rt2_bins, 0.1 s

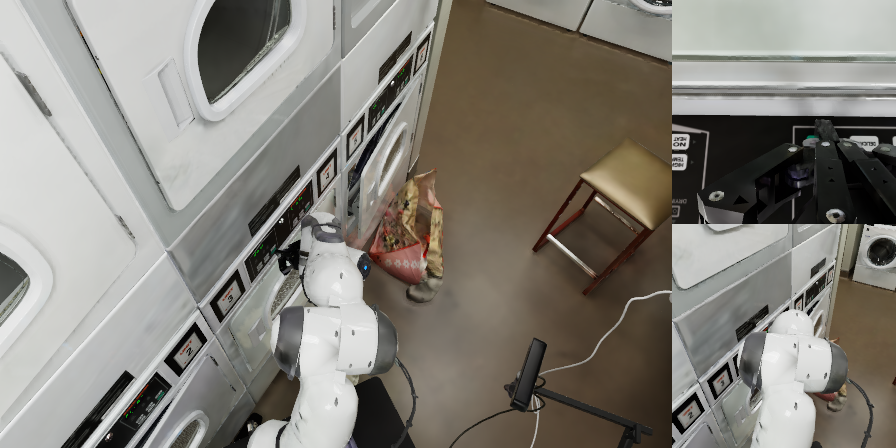R 595 -164 958, 70 44 -56, -54 84 0, 0. Camera -129 -7 2260, 48 -23 -84, -43 -90 0

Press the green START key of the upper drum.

0 130 129 128 128 128 128 255
